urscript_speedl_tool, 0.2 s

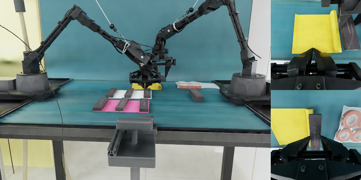R 142 208 1172, 3 100 -2, 100 -3 -1, 32. L 49 250 1109, 4 70 71, 100 -2 -4, 0. Camera 265, 0 23 97, 100 0 0

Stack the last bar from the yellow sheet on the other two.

speedl(in_tool([-0.155, 0.152, -0.002, 0.00, 0.00, -0.01]), a=5) # right
rq_move(197) # right
speedl(in_tool([0.000, 0.000, 0.000, 0.00, 0.00, 0.00]), a=5) # left
rq_move(254) # left
